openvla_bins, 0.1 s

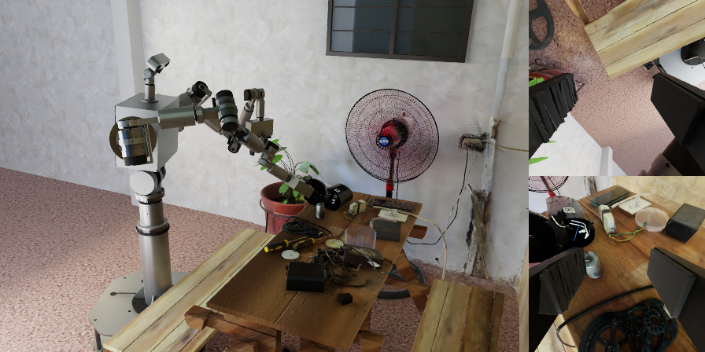R 214 80 1940, 74 44 52, 40 33 -85, 60. L -30 -125 2403, -4 93 36, -77 19 -60, 72. Camera 875, 0 -94 -34

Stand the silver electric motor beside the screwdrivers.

132 127 137 129 126 124 212 128 128 128 128 128 128 255
